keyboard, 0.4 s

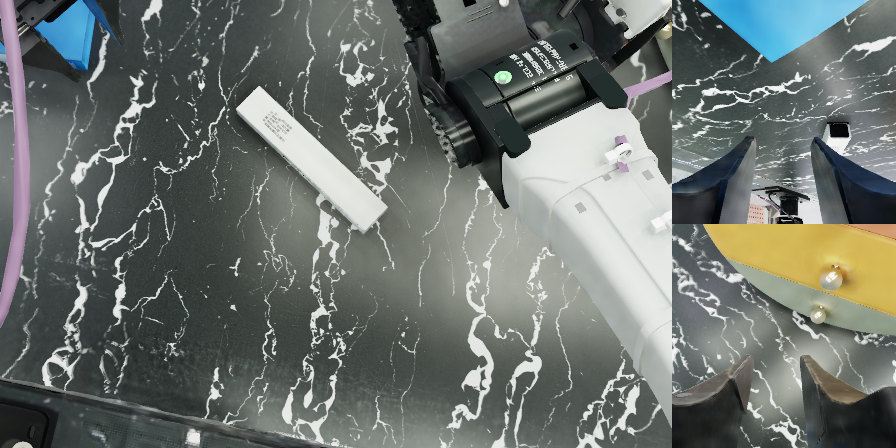R 192 625 246, 71 40 57, 61 4 -79, 37. L -199 686 238, 8 99 -13, 71 3 70, 40. Camera 767, 0 99 13, 100 0 0

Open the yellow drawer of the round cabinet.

R> d1 f1 x1 L> f1
